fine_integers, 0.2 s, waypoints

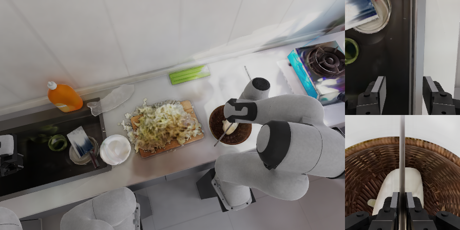R 278 -423 298, -1 0 -100, -83 -56 1, 6. L 270 560 520, 0 0 -100, -100 0 0, 36. Camera -44 32 1372, 36 -11 -93, -28 -96 0
27753,-42264,29802,27669,-14730,-45,599,27017,55979,52020,22203,-22225,-88,3617

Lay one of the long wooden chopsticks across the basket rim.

28572,-42382,29215,27619,-14995,-139,32,27001,55962,51999,22201,-22225,-77,3636
